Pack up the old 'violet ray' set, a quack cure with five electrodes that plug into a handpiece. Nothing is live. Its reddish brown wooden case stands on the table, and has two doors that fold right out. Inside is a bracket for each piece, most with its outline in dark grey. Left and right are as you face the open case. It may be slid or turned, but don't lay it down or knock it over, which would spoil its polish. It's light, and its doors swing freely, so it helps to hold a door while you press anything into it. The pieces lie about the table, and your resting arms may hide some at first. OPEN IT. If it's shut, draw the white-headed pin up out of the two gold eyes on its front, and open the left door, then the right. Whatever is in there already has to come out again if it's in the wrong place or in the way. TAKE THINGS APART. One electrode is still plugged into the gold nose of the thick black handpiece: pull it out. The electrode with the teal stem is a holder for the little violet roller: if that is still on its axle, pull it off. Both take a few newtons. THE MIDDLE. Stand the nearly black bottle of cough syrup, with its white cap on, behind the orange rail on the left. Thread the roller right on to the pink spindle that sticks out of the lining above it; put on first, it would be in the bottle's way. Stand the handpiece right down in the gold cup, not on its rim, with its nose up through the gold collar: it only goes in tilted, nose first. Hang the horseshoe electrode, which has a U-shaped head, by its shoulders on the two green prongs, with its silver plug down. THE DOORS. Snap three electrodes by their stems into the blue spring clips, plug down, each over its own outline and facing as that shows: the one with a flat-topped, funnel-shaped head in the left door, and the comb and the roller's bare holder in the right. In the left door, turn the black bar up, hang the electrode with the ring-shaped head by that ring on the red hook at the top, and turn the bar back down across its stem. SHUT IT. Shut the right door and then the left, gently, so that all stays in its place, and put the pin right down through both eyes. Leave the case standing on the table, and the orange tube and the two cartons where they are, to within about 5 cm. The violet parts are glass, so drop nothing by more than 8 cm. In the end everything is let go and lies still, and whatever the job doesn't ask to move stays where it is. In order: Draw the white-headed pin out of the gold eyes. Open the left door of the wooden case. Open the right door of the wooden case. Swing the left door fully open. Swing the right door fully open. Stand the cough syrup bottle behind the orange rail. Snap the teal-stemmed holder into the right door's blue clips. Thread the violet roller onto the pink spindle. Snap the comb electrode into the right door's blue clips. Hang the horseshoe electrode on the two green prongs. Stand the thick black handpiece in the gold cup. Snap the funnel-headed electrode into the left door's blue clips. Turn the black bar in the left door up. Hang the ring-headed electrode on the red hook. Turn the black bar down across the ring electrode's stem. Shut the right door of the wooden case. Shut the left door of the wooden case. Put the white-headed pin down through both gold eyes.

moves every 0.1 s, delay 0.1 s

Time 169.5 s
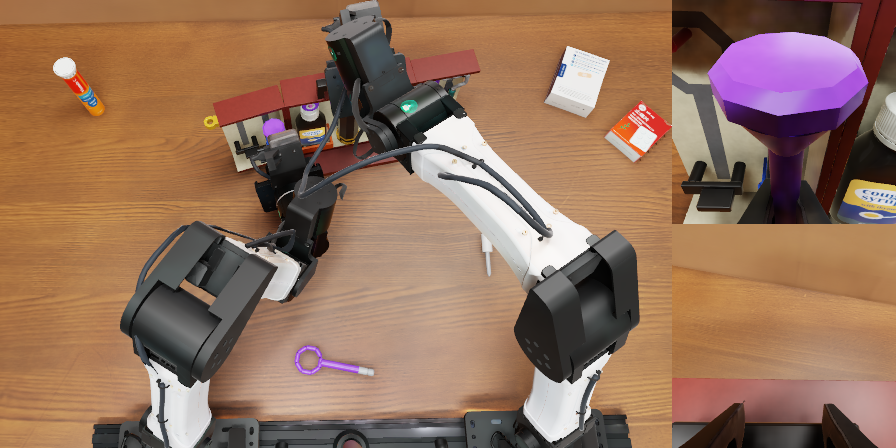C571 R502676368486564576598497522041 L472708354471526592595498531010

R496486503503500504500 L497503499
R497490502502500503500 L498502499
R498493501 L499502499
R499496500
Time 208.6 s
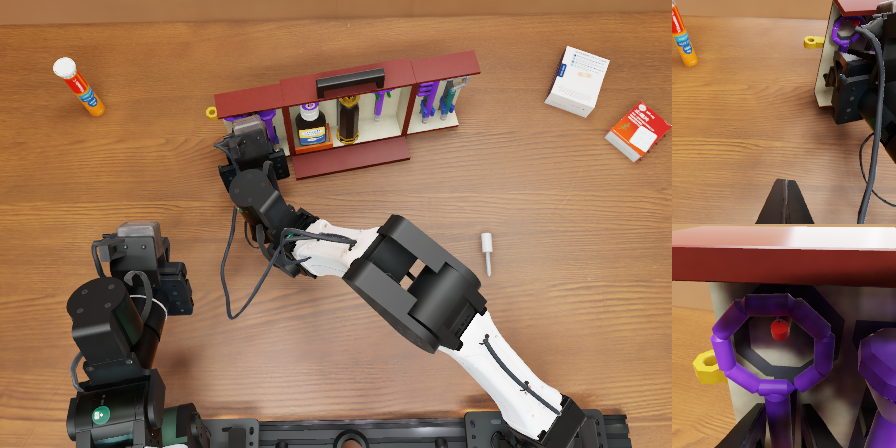C571 R458708363471513595596499530020 L438685306499549587600498503000

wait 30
R503495492
R505490483500501500500
R509490475
R508488469500501502500
R515480473499500503500 L508525515501496501500
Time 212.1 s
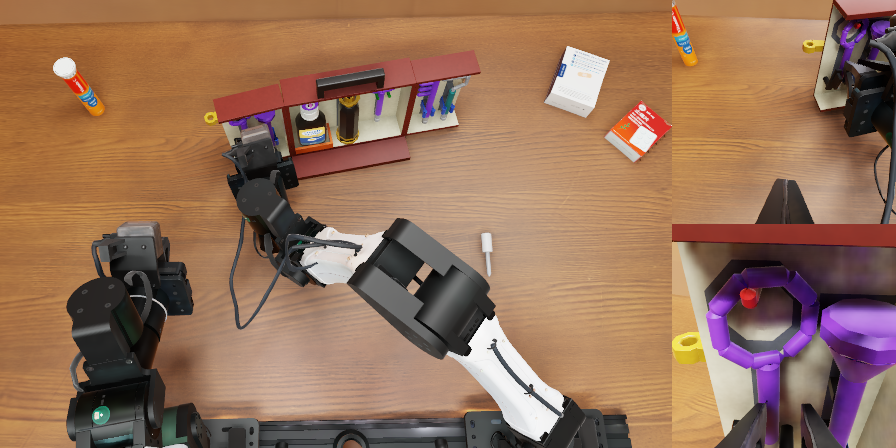C571 R463713356472520594595494530020 L438685306499549587600498503000

R522458484500501506500 L517549531502493501500
R533430497500503509500 L521570536499489500500
R538419503499503510500 L514574532497484501500
R544419508498504511500 L511556537502483501500
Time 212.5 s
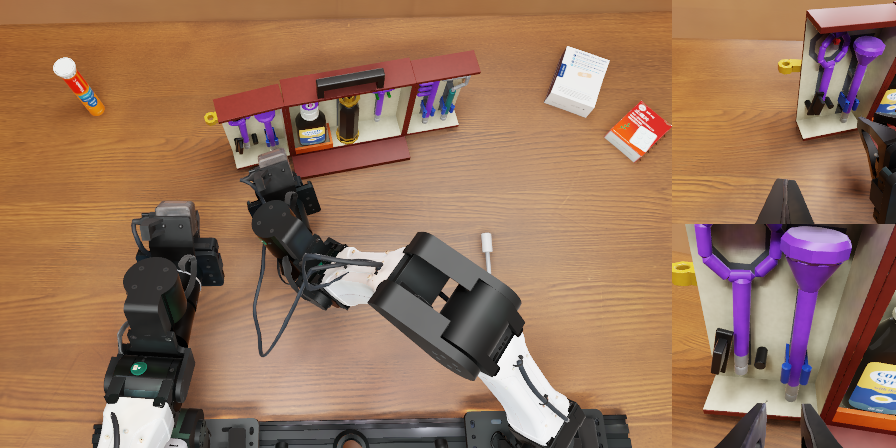C571 R474708348474529592595491530020 L448696322498538593600498503000

R546423510498504510500 L512545543505483501500
R544428507497502510500 L511545542505484502500
R543429506497501509500 L513540544506486502500
R541420508499501510500 L503527537503490503500
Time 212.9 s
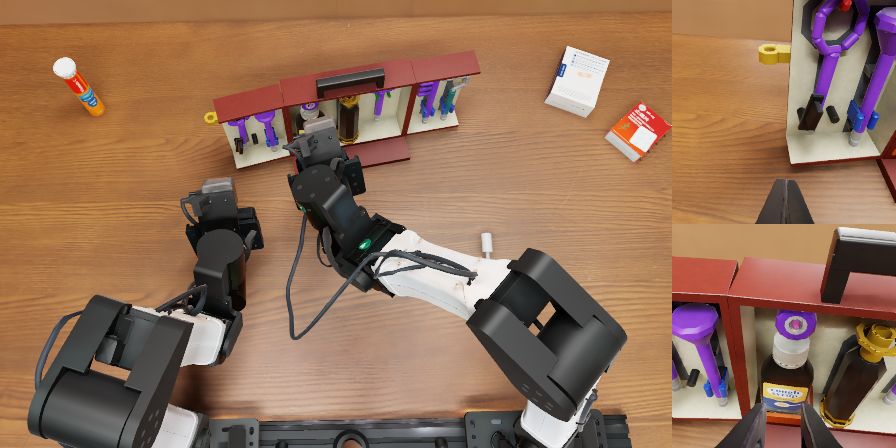C571 R492693349479540589596493526020 L454711339485529594599497516000

R538411510501501512500 L495514530499495503500
R539412514502501510500 L494496522502498502500
R539411518502500509500 L495493518502499501500
R537433532499500507500 L499500508
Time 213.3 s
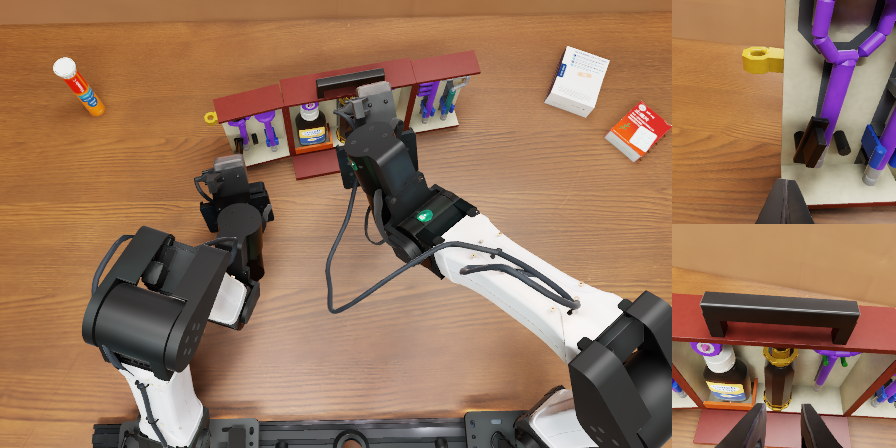C571 R510678351483550585597495522020 L453712348480527594598498521000

R533454546497500505500 L500502504
R527472556497499503500 L500504500
R523486561496498502500 L500504500
R521489562496497501500 L501504500
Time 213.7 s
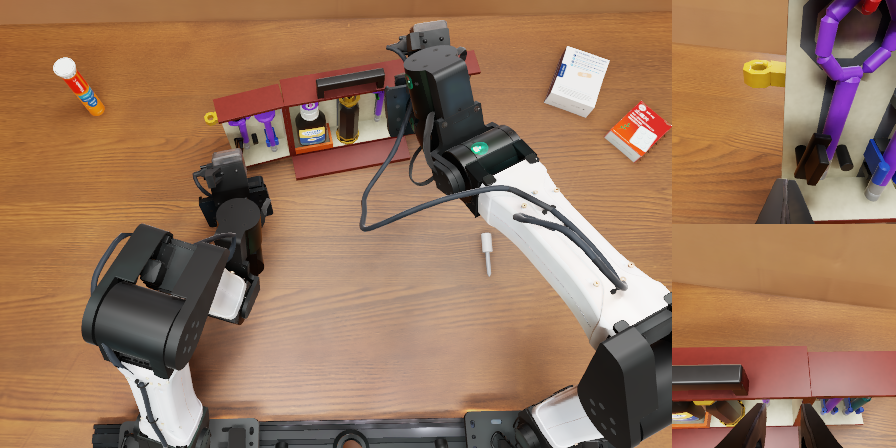C571 R524676366488560579598498517020 L453712349480527594598498522000

R521484563497498502500 L501504500
R522480565499498502500 L501503500
R523480566499498501500 L501502501
R525484564500498501500 L501502501
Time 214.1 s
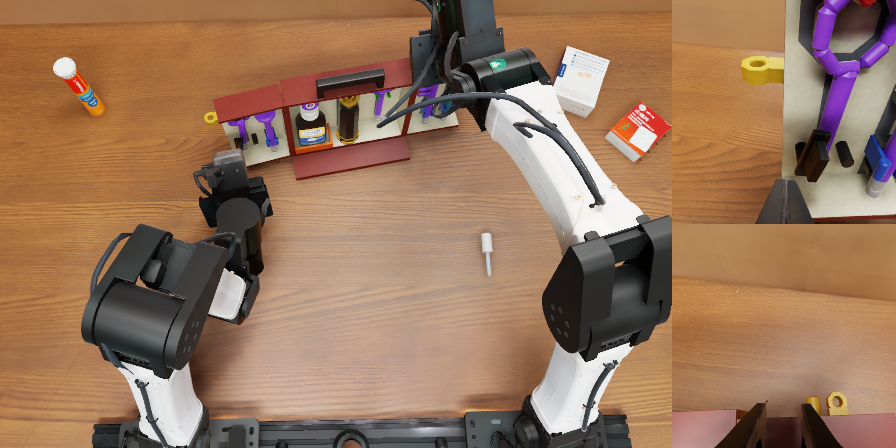C571 R533680385490572569599499516020 L453713349480528594598499521000

R525487562501499501500
R515497542503498501500
R505505525506498501500
R497495514508497501500
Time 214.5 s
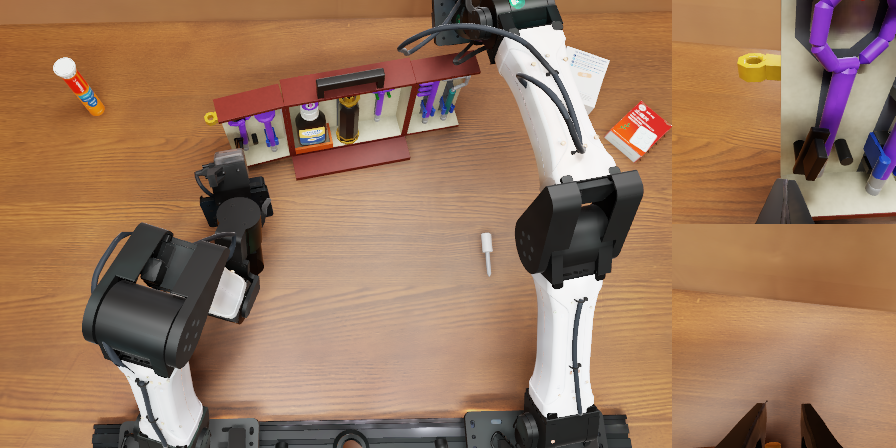C571 R541687399491575565599499514020 L453713349481528594598499520000

R496487510508497501500
R496478510508498501500
R497477508507498501500
R497477507507499501500
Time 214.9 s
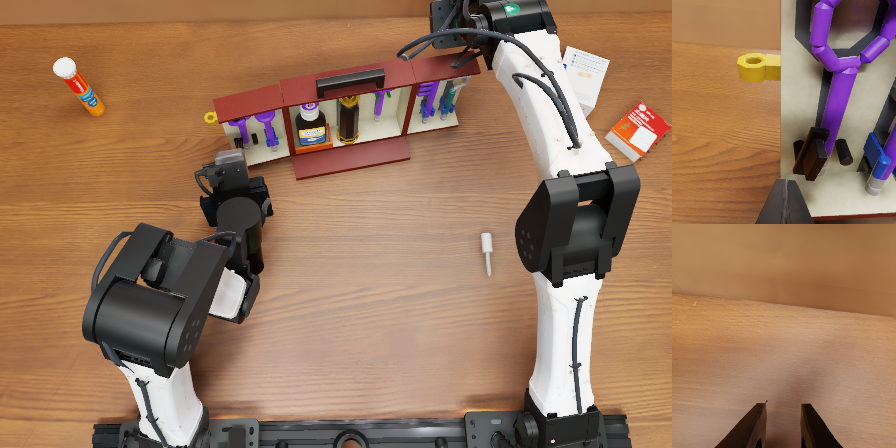C571 R540689399490575566599499515020 L453713349481528594598499520000

R497476507507499501500
R497477507507499501500
R498477507507499501500
R498477507507499501500
R498479505506499501500
R498481504505499501500
